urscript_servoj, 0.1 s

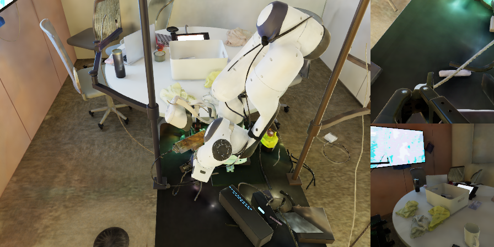R joints 56 -30 116 -168 10 151 -55, -151 174 47, 53 28 -80, 52 -85 5, 65. Camera -951 201 955, 76 0 -64, 0 -100 0
servoj([0.9781, -0.5317, 2.0283, -2.9342, 0.1722, 2.6381, -0.9560])
rq_move(64)

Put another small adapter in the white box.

servoj([0.8192, -0.5670, 2.1813, -2.9435, 0.1857, 2.7418, -0.9624])
rq_move(62)
